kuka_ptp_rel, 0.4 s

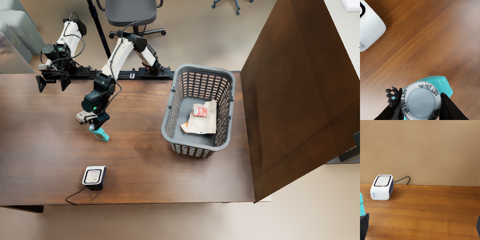R joints -4 0 1 1 -10 1, 246 -242 212, 100 9 1, 9 -100 -2, 104. L joints -28 112 92 -37 10 13, 431 -11 167, 40 -42 -82, -70 -72 2, 34. Camera 919 392 1192, -45 1 -89, 0 100 1

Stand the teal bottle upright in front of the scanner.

L: PTP_REL {A1 0.14, A2 -0.39, A3 -0.77, A4 0.70, A5 0.30, A6 0.23}
L: GRIP(62.4)
